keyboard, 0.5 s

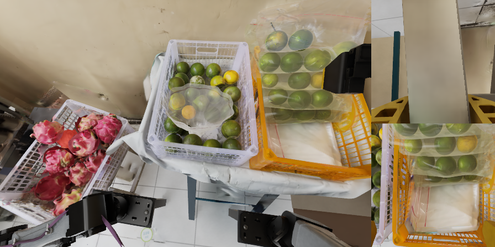R 289 248 184, 4 88 47, 100 1 -10, 93. L -461 895 11, 23 56 79, -96 2 27, 41. Camera 1238, -6 91 41, 100 7 0

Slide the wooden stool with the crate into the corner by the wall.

L> d11 f1 w8 q1 j1 x41
